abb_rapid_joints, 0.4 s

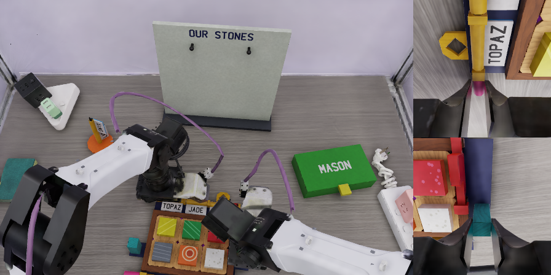R joints 50 95 57 -41 19 56, 211 -85 48, 36 -5 -93, -12 -99 0, 22. L joints -29 125 91 -55 4 68, 361 127 19, -1 -8 -100, -99 12 0, 13. Camera -11 2 861, 54 -1 -84, -1 -100 1
T_ROB_R: MoveAbsJ [50.4,95.3,57.5,-40.8,18.8,56.4], vmax, fine, tool0;
T_ROB_R: g_MoveTo 22.0;
T_ROB_L: MoveAbsJ [-29.3,124.7,91.2,-54.6,4.0,67.8], vmax, fine, tool0;
T_ROB_L: g_MoveTo 13.5;

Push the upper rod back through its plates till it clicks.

T_ROB_R: MoveAbsJ [50.5,95.2,57.3,-40.0,18.8,56.3], vmax, fine, tool0;
T_ROB_R: g_MoveTo 40.4;
T_ROB_L: MoveAbsJ [-29.2,125.0,91.5,-54.9,3.6,67.9], vmax, fine, tool0;
T_ROB_L: g_MoveTo 26.4;
